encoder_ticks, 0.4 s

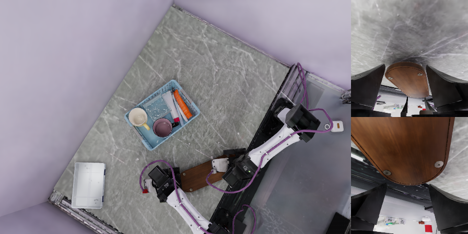R joints 75 106 70 -55 0 38, 57 -13 36, 0 0 -100, 60 -80 0, 88. L joints -14 103 65 -53 0 -52, 268 207 35, -1 0 -100, 61 -80 0, 88. Camera 337 130 1233, 8 -15 -99, -86 -50 1
2896,3251,2843,1427,2044,2476,88,1885,3217,2788,1440,2044,1458,88

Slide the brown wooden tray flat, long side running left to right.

2892,3249,2820,1449,2045,2471,88,1880,3215,2768,1461,2044,1461,88
